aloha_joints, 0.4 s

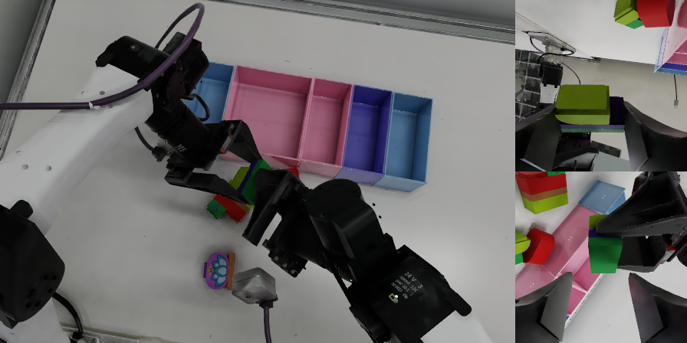R joints 44 88 63 -19 -17 -104, 304 17 185, 28 69 -67, 28 60 75, 62. L joints -17 121 101 -79 42 -91, 322 60 156, -32 -60 -73, 94 -28 -18, 63. Camera 187 21 746, 25 4 -97, 17 -99 0
[-0.298, 2.113, 1.764, -1.385, 0.727, -1.585, 0.71, 0.769, 1.534, 1.106, -0.337, -0.301, -1.818, 0.71]

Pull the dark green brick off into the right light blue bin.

[-0.299, 2.113, 1.764, -1.385, 0.727, -1.585, 0.24, 0.775, 1.575, 1.127, -0.313, -0.312, -1.795, 0.69]
